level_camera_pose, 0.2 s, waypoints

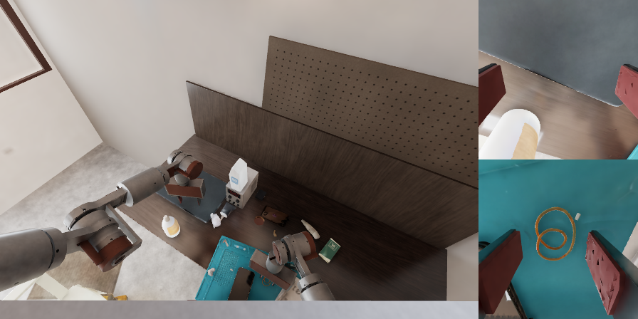R 118 951 212, -1 100 0, 85 0 -52, 45. L -210 897 512, 0 100 1, 99 0 -12, 78. Base. Camera 981, 1 76 64, 100 -1 0
R530738303499600500585500448045 L447724378500600501599500488078 B500500500

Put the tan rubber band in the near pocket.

R530738303500600499585499447046
